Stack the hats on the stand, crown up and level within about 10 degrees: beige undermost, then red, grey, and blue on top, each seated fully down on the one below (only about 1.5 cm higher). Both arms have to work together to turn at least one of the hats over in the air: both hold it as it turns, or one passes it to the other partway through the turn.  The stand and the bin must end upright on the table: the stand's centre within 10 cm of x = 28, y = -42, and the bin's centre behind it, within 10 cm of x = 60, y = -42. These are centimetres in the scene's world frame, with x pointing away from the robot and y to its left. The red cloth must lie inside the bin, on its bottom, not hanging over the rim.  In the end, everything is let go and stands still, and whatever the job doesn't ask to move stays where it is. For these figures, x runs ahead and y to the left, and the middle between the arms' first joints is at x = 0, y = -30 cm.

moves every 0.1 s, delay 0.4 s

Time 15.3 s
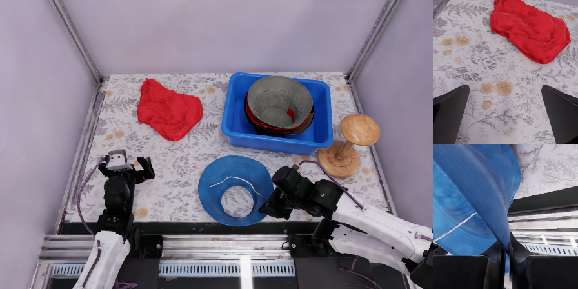C559 R531719322462587530575548454002 L426713364493515599598485510093

R491497492497496504500
R494497493497497503500
R497498497
R499498500
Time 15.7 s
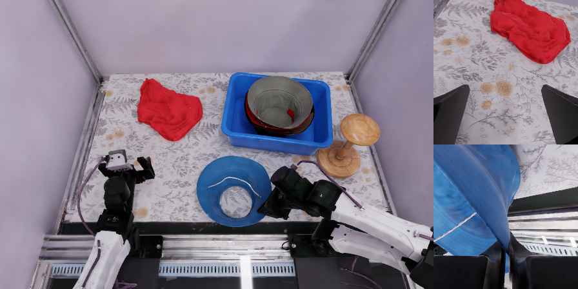C559 R530720321460587529575549455002 L426713364493515599598485510093

R500498501
R501499502
R501499502
R501499502
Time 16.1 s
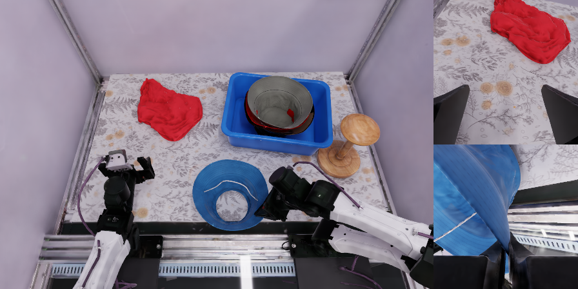C559 R528719319456587524575550457002 L426713364493515599598485510093

R501498502
R501498502
R501499502
R501499501
hold
R502495500501500500514
R503492500501500500509
R509480496501500500507
R516469492
R524461496500504499500
R531461500499508498500
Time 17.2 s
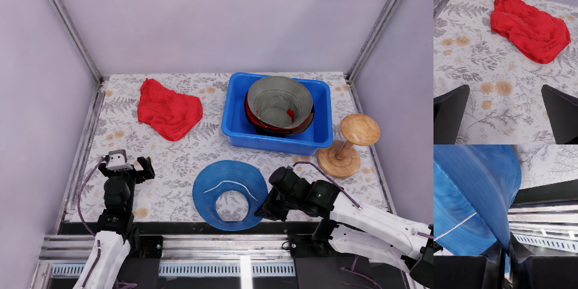C559 R528719319456586524575550457007 L426713364493515599598485510093

R530476514497513495500
R527490523495515494500
R519501519494511494500
R514504523494512495500
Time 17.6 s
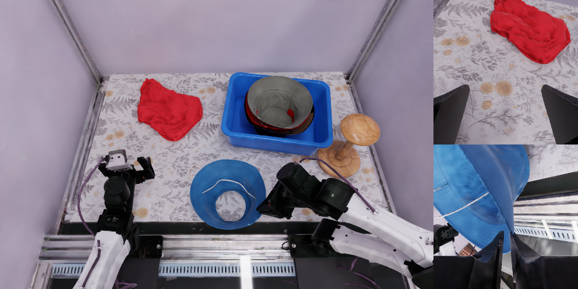C559 R530708320453583529570555456009 L426713364493515599598485510093

R510500527496513497500
R508497525498511499500
R509495532499515500500
R508494536499517500500
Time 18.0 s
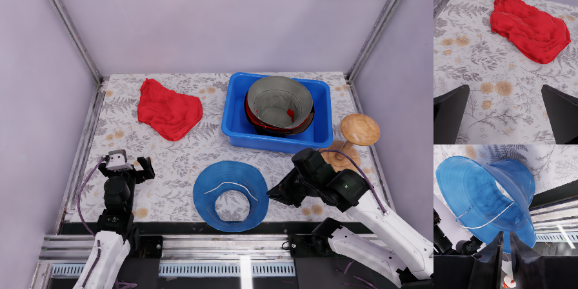C559 R537702329461584537561553442009 L426713364493515599598485510093

R507493534500516501500
R507491539501518500500
R508492541502519500500
R508493536502517500500
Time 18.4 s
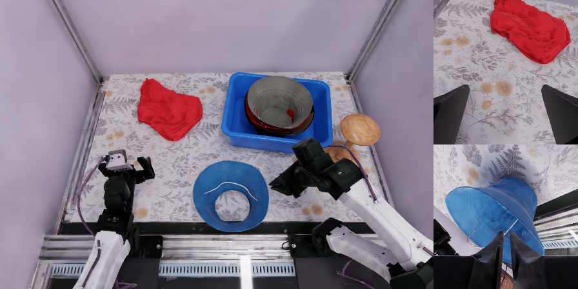C559 R540703337469587538554549432009 L426713364493515599598485510093

R509493540502519500500
R511493542501521500500
R509493538501519500500
R510493541501520500500
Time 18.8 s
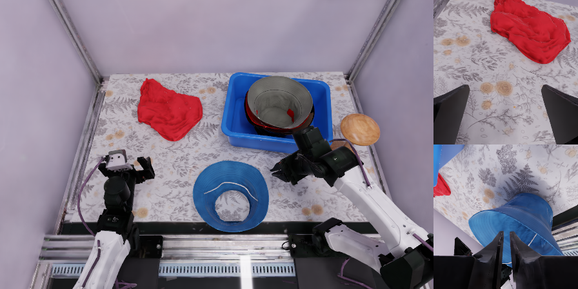C559 R542701348476588542542548423009 L426713364493515599598485510093

R512493541501521500500
R511493536501519500500
R512494538501520499500
R512495535501519499500
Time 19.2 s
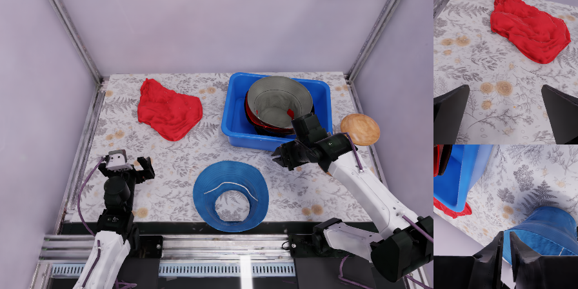C559 R544700359484588545528548417009 L426713364493515599598485510093

R512495535501519499500
R511497526500515499500
R510498521500513499500
R510497518500512499500
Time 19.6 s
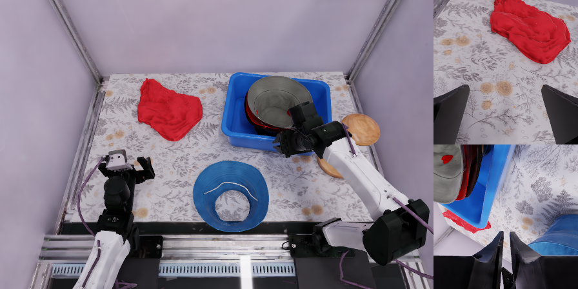C559 R545698369492588548513548413009 L426713364493515599598485510093

R510498517500511498500
R509500515499510498500
R509501511499509498500
R509501510498508498500
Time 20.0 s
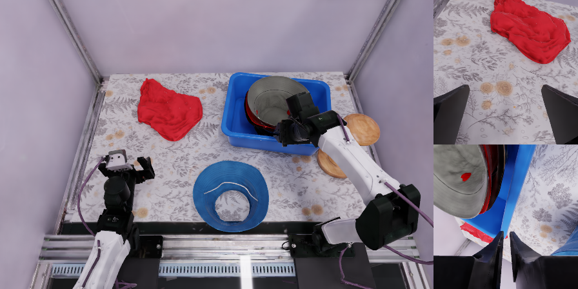C559 R547696378498587549501549413009 L426713364493515599598485510093

R510501508498507498500
R510502508498507498500
R509504506497507498500
R508504502497505498500
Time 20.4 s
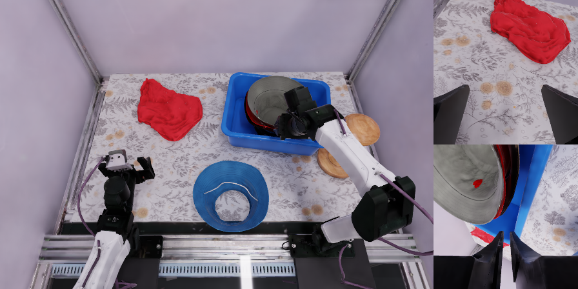C559 R548695383502587550494550413009 L426713364493515599598485510093

R507504500497504497500
R507504498497503497500
R507504497497502497500
R507505497497502497500
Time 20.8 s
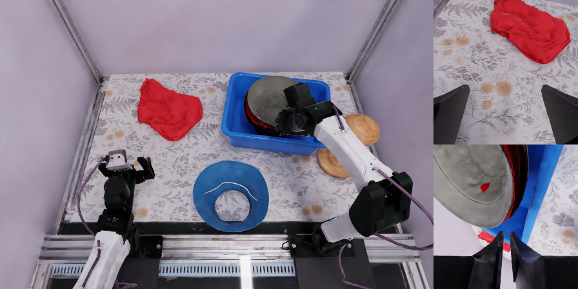C559 R548695386504586550490550414009 L426713364493515599598485510093

R506505496497501497500
R506504497497501498500
R504503498
R503502499
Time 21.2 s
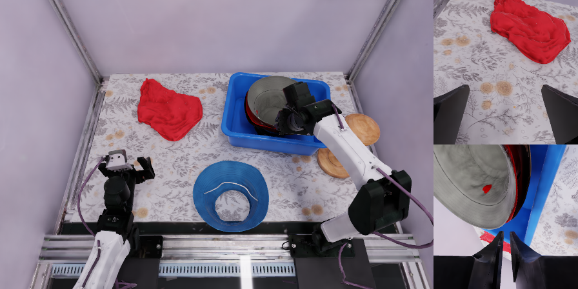C559 R549695386505586550488550414009 L426713364493515599598485510093

hold
hold
hold
hold
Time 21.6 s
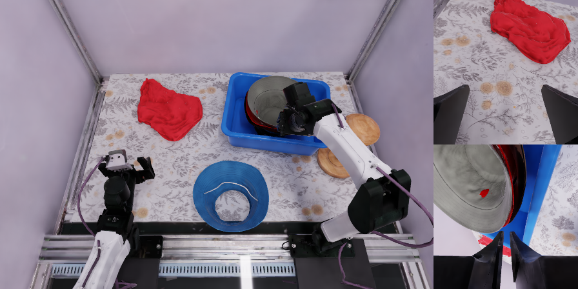C559 R550696386507587548488549413009 L426713364493515599598485510093

R500505505501500500519
R501511510500500500519
R501518514501500500515
R500521515
R499521513
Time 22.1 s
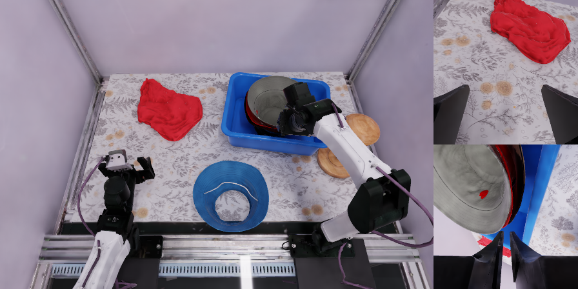C559 R550696386507588548488548413012 L426713364493515599598485510093

R498517509
R499515508
R499515507
R499516505
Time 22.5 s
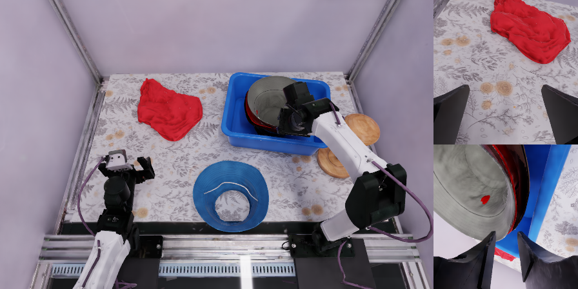C559 R551699388508588547487548413028 L426713364493515599598485510093

R499517504
R498517504499497500500
R498515504
R497513502
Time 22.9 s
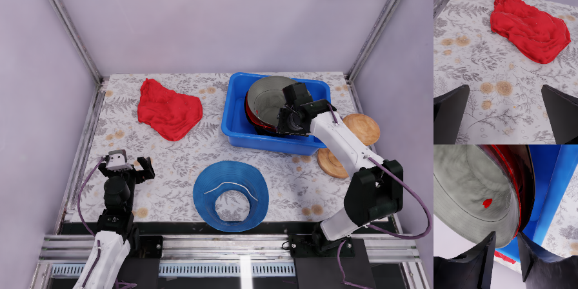C559 R551702391508587548486549414028 L426713364493515599598485510093

R497511500500497500500
R497509499500497500500
R497509498500497500500
R497508498499497500500
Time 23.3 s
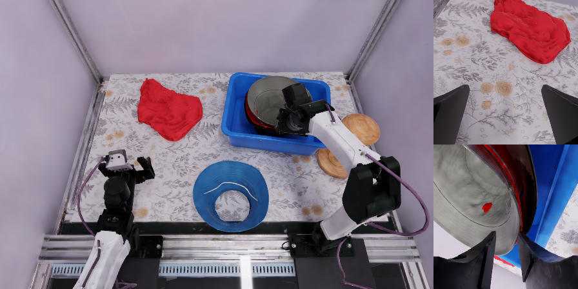C559 R552704393509587548486549414028 L426713364493515599598485510093

R497508498499497500500
R497506498
R497505499
R497502499
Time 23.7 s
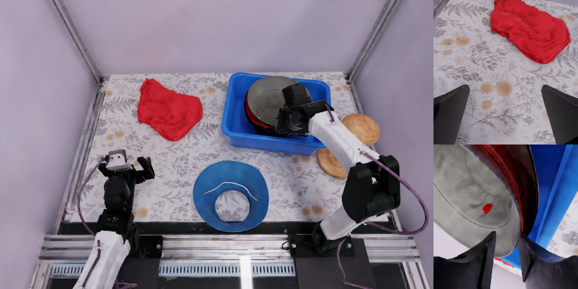C559 R552705393509587548486549414028 L426713364493515599598485510093

R497501500
R498501500
hold
hold
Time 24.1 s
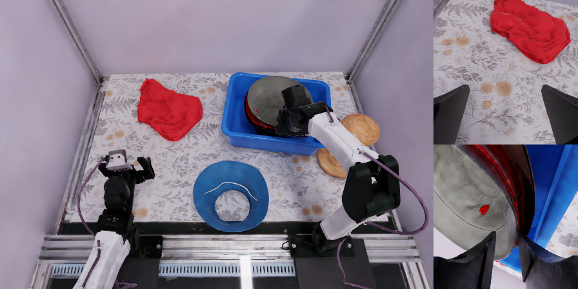C559 R552706393508587548488549413028 L426713364493515599598485510093

hold
hold
R500499499500500500479
R500500499500500500479
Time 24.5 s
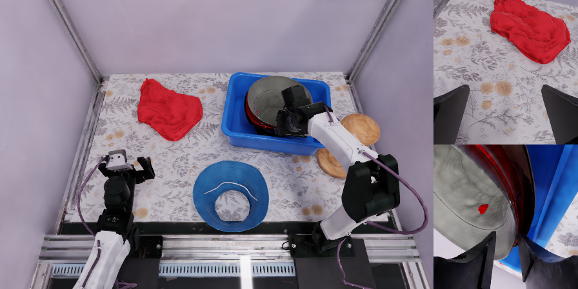C559 R551707393508588548488548413028 L426713364493515599598485510093

R500497500499500500485
R501495502498500501500
R501492504496500501500
R501487506494500501500
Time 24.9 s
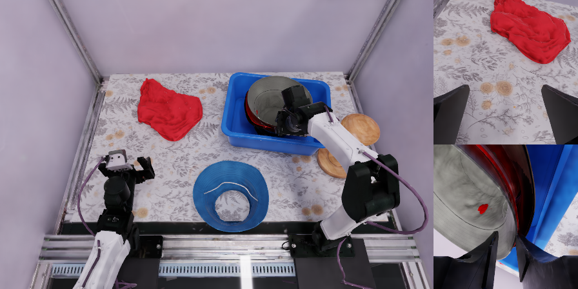C559 R551707393507588548488548413014 L426713364493515599598485510093

R502490506496501501500
R503496504499501500500
R504504502
R504508504502501500500
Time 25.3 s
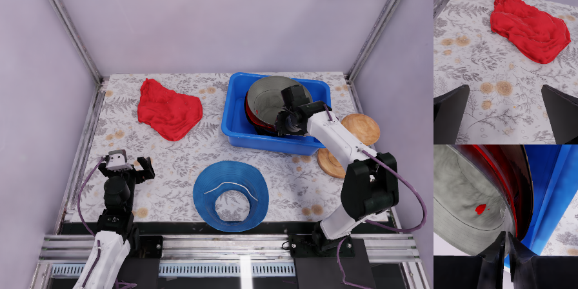C559 R551707393507589545488546412005 L426713364493515599598485510093

R503508504
R503507507504501500500
R503504509505501500500
R504507509505501499500
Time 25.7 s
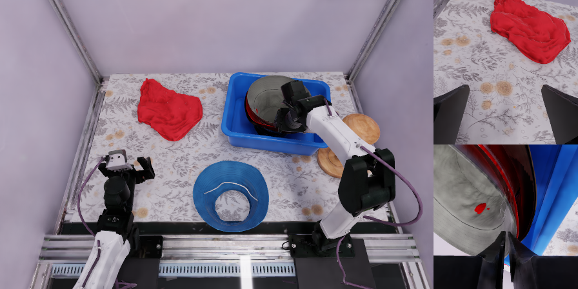C559 R551707394506590543489543410005 L426713364493515599598485510093

R504508508504501499500
R505509508504501499500
R505507507503502499500
R505506506503502498500
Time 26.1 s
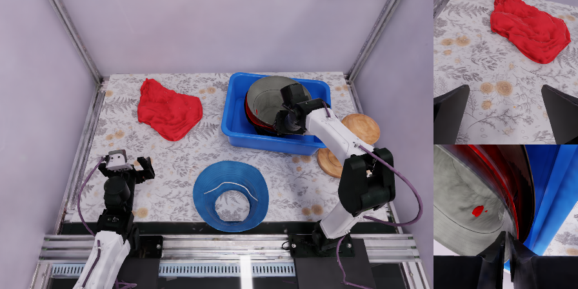C559 R550710394506590543489543411005 L426713364493515599598485510093

R506504505502502498500
R506504504
R506504503
R506504503
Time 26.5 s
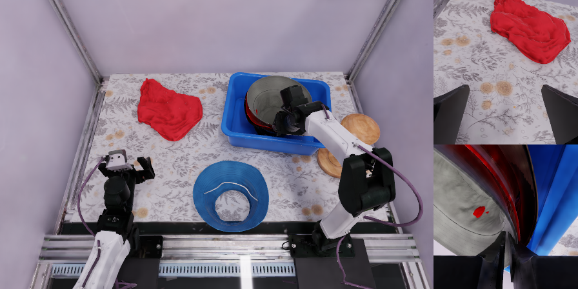C559 R550711395505589545488546412005 L426713364493515599598485510093

R506503503
R505502503
R505502503
R505502502
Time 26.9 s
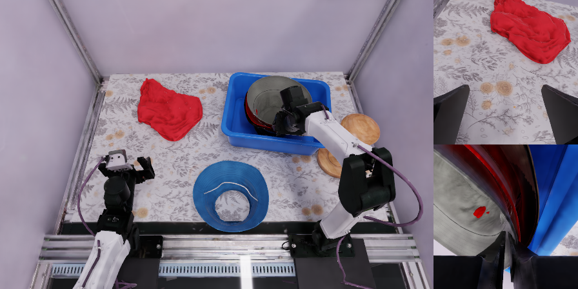C559 R550711395505589546488546412005 L426713364493515599598485510093

R505502502
R505502502
R505502502
R505502502
R505502501
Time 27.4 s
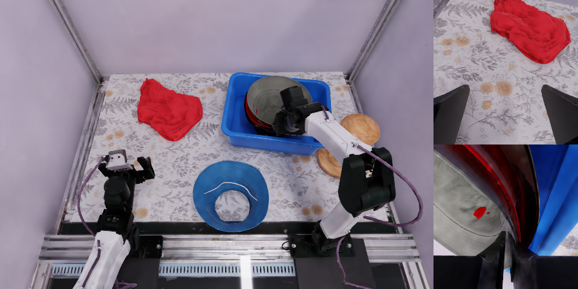C559 R550712395505588546488547412005 L426713364493515599598485510093

R505502501
R505501501
R505501501
R505501501
R505501501
R505502501
R505501501
R505501501500501499496
R505501501
R504501501
R504501500
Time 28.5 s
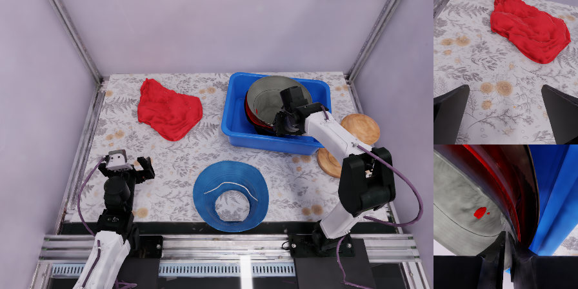C559 R550712396505588547488547413005 L426713364493515599598485510093

R504501500
R503501500
R503490500
R503479499
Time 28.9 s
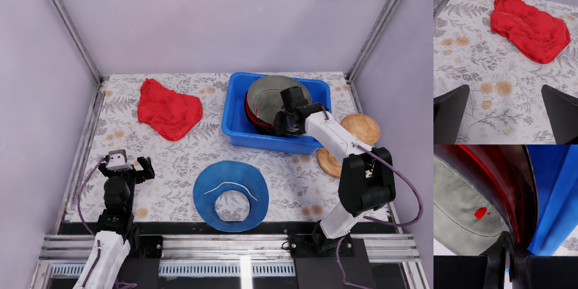C559 R550712396505588547488548413002 L426713364493515599598485510093

R503457500
R502437499
R501443498
R498459496
R495482490
R494489489498498502500
R492487492499498502500
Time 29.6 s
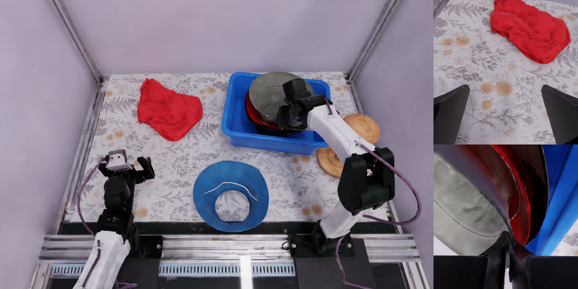C559 R552703398508588547488547413001 L426713364493515599598485510093

R492487493500498502500
R492487494500498502500
R493487497501498503500
R494489498502499503500
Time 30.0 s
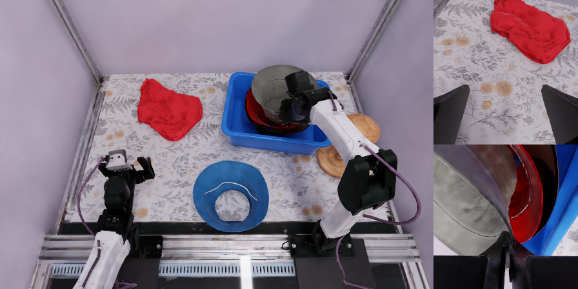C559 R553699398510588547488548413002 L426713364493515599598485510093

R494491500503499503500
R494492501503499503500
R494493501503499503500
R496495502503499502500
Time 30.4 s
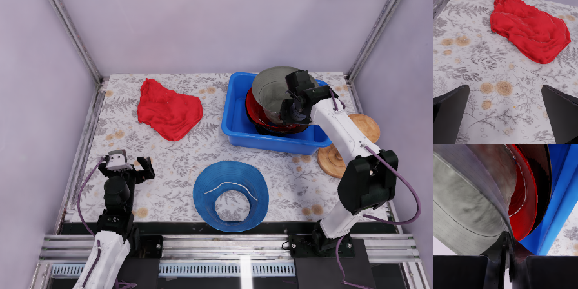C559 R554698396510589544488545412002 L426713364493515599598485510093

R498497503
R499499503
R499500503
R500501503
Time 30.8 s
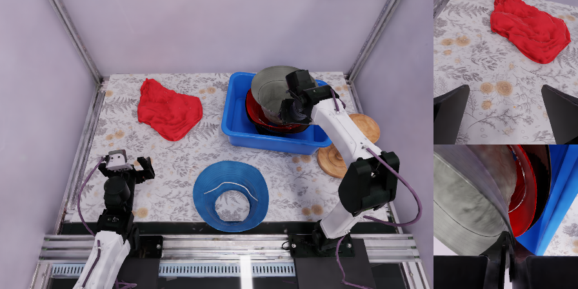C559 R553696396508589545488546412002 L426713364493515599598485510093

R500502502
R500502501
R501503500
R501503499
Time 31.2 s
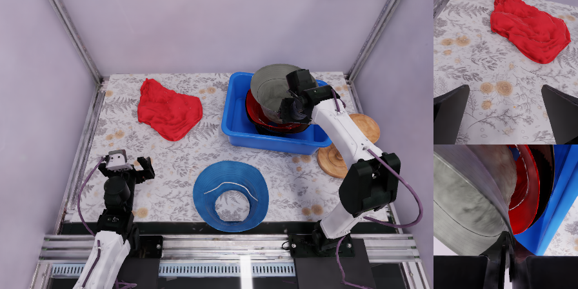C559 R552695396507588547488547413002 L426713364493515599598485510093

R501504498
R501504498
R501481499
R501459499500500499500
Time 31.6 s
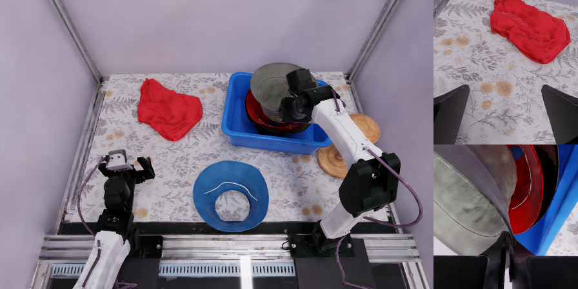C559 R552695397507588548488548413002 L426713364493515599598485510093

R498441489502496499500
R496438478502492499500
R494468459497486497500
R494487445494482496500
R493495445495481497500
R492501444496479498500
R490506447495479498500
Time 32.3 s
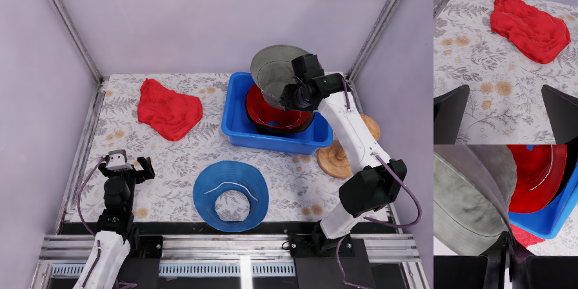C559 R551678396504584554489554416002 L426713364493515599598485510093

R489509451495479498500
R487509452496478498500
R487509451496477498500
R488509455496479498500
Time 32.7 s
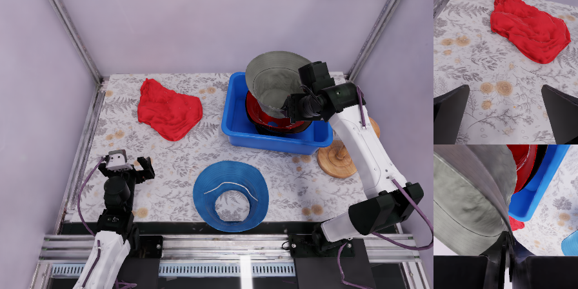C559 R549673381496584554503554416002 L426713364493515599598485510093

R487509454497478498500
R486510454497477498500
R487512458496479498500
R486511457496479498500
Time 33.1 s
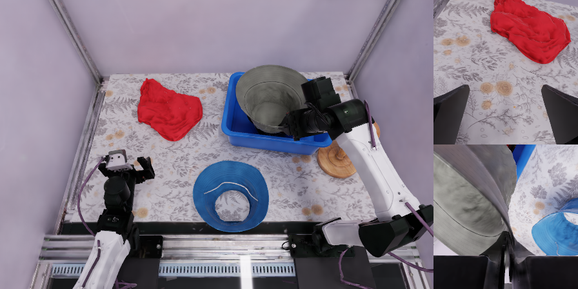C559 R545674368487585551519553418001 L426713364493515599598485510093

R485512457496478498500
R487513461496480498500
R488513459496480498500
R487512458497479498500
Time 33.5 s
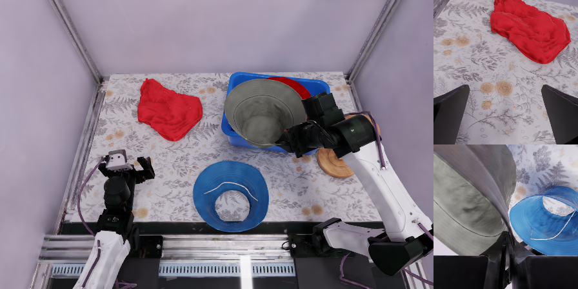C559 R542675355477584549535554423001 L426713364493515599598485510093

R488512462497481498500
R488512461497480498500
R489511464497482497500
R489512465496482497500
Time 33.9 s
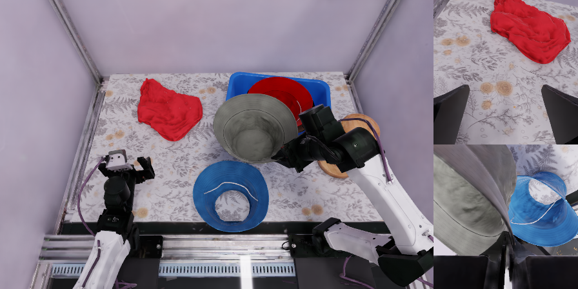C559 R537677344469584544549554431001 L426713364493515599598485510093

R493510474496487497500
R496510479496489497500
R497509481497491497500
R496509480497490497500
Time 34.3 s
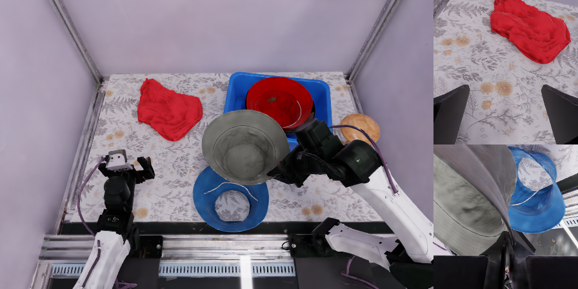C559 R533679332461584537561554442001 L426713364493515599598485510093

R496508482497491497500
R497508486497493497500
R498508488497494497500
R498509488497494497500
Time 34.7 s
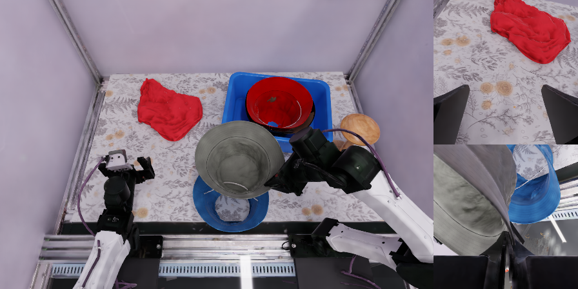C559 R531680326458584533567553449001 L426713364493515599598485510093

R498508488497495497500
R498507488497495497500
R499506492498496497500
R501506496498498497500
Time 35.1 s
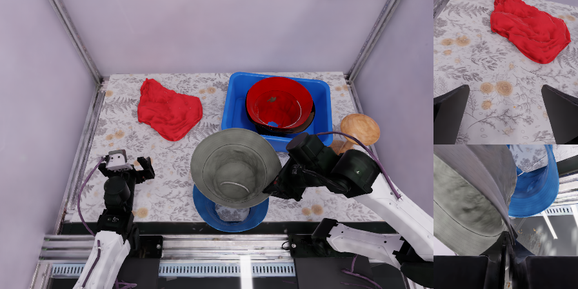C559 R530680322456585529571553454001 L426713364493515599598485510093

R502506498498500497500
R502506499497500497500
R501506499497500497500
R501506499497500497500
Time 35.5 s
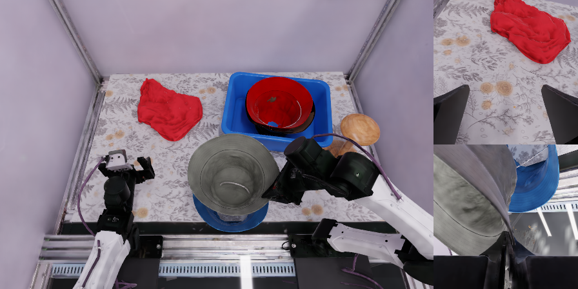C559 R529681319454585527573553457001 L426713364493515599598485510093

R501506499497500497500
R501505499498500498500
R501504499
R500502499
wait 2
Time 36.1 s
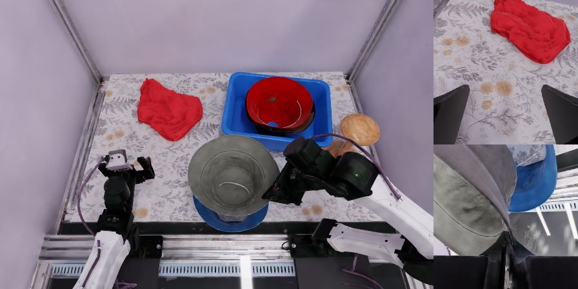C559 R529681319455586526574552457001 L426713364493515599598485510093

hold
R498514499
R497529498
R497536498
R493534501502500503500
R490530506504501506500
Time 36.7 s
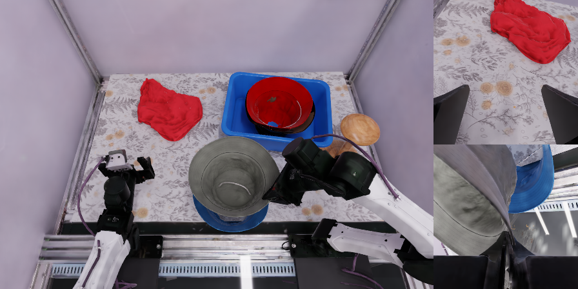C559 R529683318457586525575550456001 L426713364493515599598485510093

R488525509505502506500
R489523509505502506500
R489519508505501506500
R491519508504502505500
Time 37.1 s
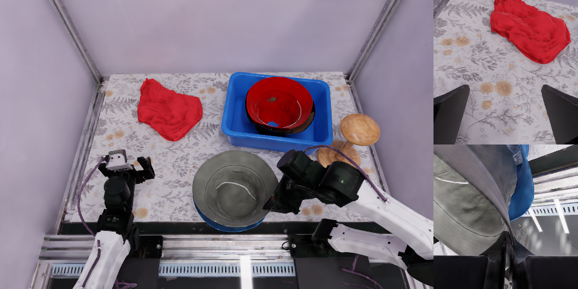C559 R531696316461589521578545456001 L426713364493515599598485510093

R493511507503502504500
R494508506503502503500
R495508504503501503500
R496509504503501503500
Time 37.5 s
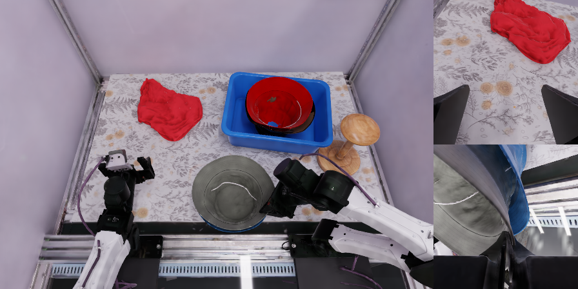C559 R530706316459588522577547456002 L426713364493515599598485510093

R496507504502501502500
R497506503502501502500
R498506503
R499508502
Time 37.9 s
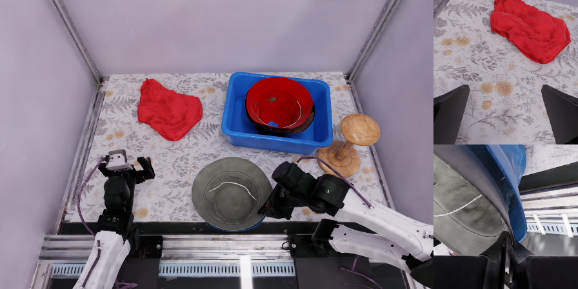C559 R529710317458588523576548456002 L426713364493515599598485510093

R499508501
R500506501
R500504501
hold
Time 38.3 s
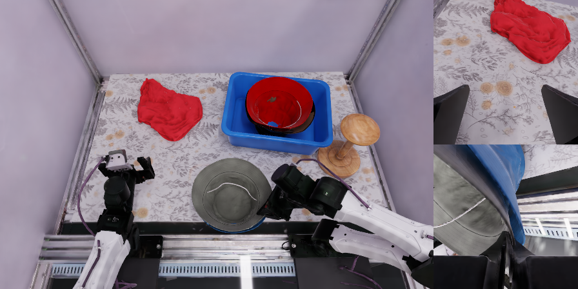C559 R529713317457587524575549456002 L426713364493515599598485510093

hold
hold
hold
hold
